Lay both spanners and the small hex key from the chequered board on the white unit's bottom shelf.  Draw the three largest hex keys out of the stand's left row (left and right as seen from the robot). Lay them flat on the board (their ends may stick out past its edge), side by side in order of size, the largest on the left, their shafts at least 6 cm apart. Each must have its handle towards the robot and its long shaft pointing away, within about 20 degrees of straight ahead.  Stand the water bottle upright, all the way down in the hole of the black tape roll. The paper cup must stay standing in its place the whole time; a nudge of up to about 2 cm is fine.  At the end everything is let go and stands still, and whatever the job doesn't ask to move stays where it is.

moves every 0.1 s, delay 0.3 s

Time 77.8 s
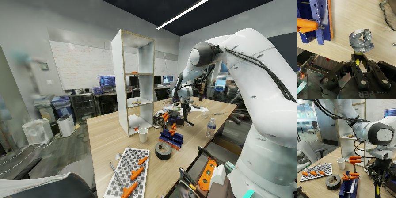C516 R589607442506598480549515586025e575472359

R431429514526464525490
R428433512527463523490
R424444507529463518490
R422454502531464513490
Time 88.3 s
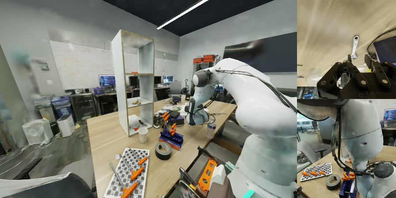C516 R622635479516580558405497530042e594503383

R502504504
R504508509
R506515518500499500500
R508522524
R508527525
R508529524498498499500
R505528520498497499500
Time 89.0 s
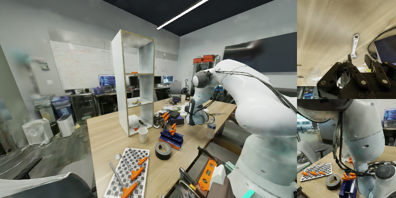C516 R623636482516579559405496530042e595505384

R503525516498497498500
R502521512498497498500
R501518509498497498500
R500515507497498499500
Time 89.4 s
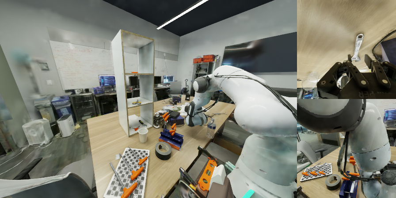C516 R625643488515579559405496530042e598514386

R500513506497498499500
R500510504497498499500
R500507503497498499500
R500506502497498499500
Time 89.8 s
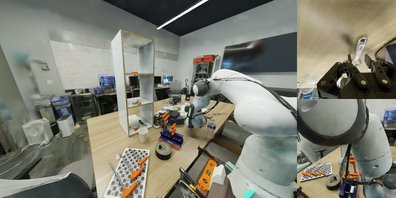C516 R626648490515579560405496530042e599519387

R500505501497498499500
R499505500497498499500
R499505499497498499500
R499505498497498499500
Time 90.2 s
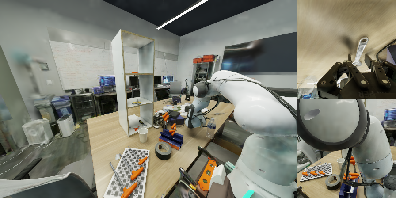C516 R626649491515578560405496530042e599521387

R499505498497499499500
R499505497
R499505496
R499505496
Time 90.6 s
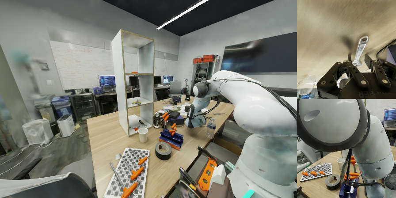C516 R626649492515579560404496528042e599521387

R499504495
R499504495
R499505495
R499505495
R499501495498500500460
R499498495498500500460
R499499495498500500460
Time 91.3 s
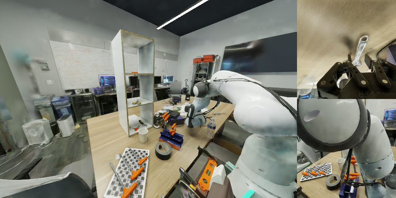C516 R626649492515579559404497528042e600521387

R497500495499500500470
R496500495499499500479
R496500495499499500485
R496500495499499500485
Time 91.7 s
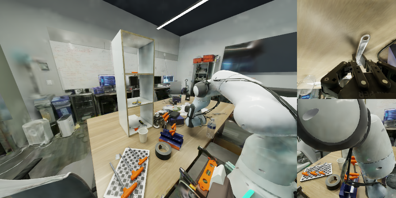C516 R627648492515580559404497529018e600521387

R496500495499500500485
R496500495
R496500495
R496500495
R496500495
R496500495
R496500495
R496500495
R496500495
R496500495
R495492495
R494485496
R491470495498498499490
R490456494497497498490
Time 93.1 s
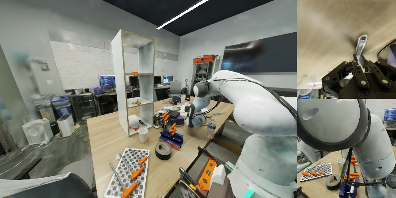C516 R627648492515580559404497528015e600520387

R484438490493493496490
R479425486490490493490
R473416481487486491490
R470413474485484490490
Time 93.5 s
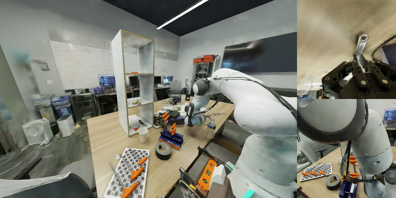C516 R623646491514582556403499526015e598515386

R470413469483483489490
R470415466483483489490
R467413465482481489490
R463411464481480489490
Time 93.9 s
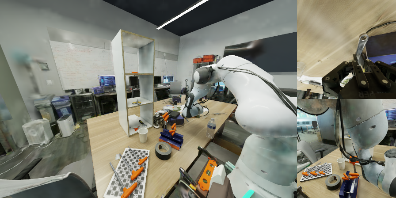C516 R613628487514588545401510511015e594496380

R458409464481479489490
R455409465481479490490
R449413465482480492490
R446418467483482494490
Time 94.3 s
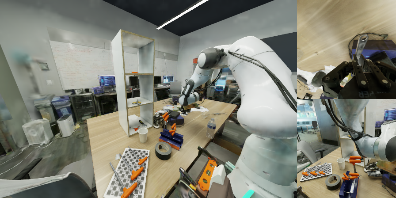C516 R601607478518594528403522487015e590477368

R440428471485485497490
R434436474486488500490
R425452477489494505490
R419464479491499509490
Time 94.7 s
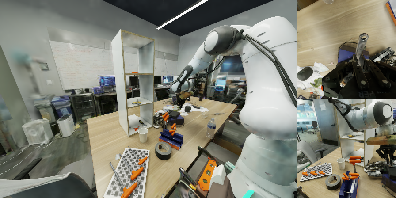C516 R583584465523597510411525462015e587465355

R415484482496505514490
R414498485499511518490
R417515489503519521490
R420528493506525523490
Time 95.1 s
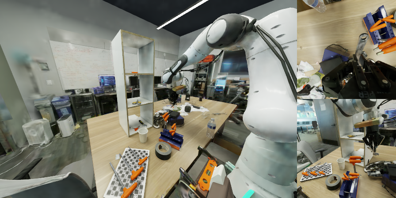C516 R560572453521598497414517452015e582462349

R424542498510529525490
R428551501512532526490e493508509
R434552505514531524490e491512514
R439549508514530523490
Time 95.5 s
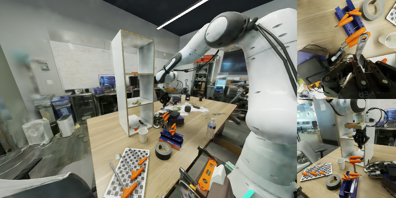C516 R533577445500600494407498464015e578463349

R443546515515527522490
R444544521516524521490
R442546531518519519490
R439549539520515518490
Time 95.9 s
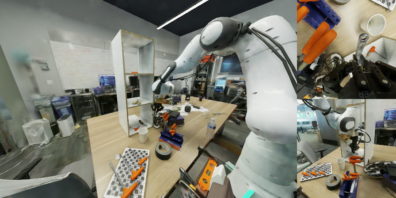C516 R511596441478597506403479487015e574467353

R440549551522509514490
R441548562524503511490
R446544575527495506490
R449540584530488501490
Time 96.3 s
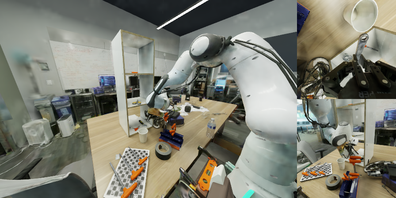C516 R492611441463590524407464494015e567479362

R460532588530483497490
R467525588530481494490
R474516583528481492490
R479511577526482492490
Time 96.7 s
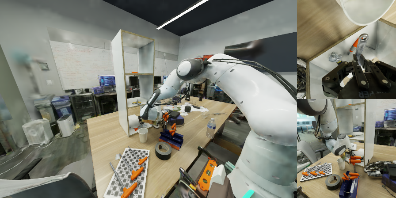C516 R476626453457582537410463478015e558501371

R481511565521486493490
R482512557517489495490
R485512547513494497490
R487511540511496499490
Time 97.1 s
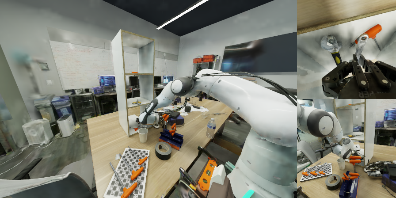C516 R469634470455577545415478452015e554521375

R489508534509498500490
R491505530508500501490
R493501526507501502490
R494499523507501502490
